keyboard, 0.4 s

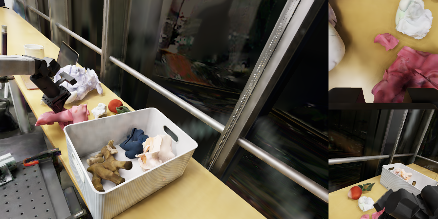R -387 513 685, 32 87 37, 79 -4 -61, 17. Camera 560, 11 49 87, 97 -22 0

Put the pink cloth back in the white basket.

> a1 f3 s3 k1 x15
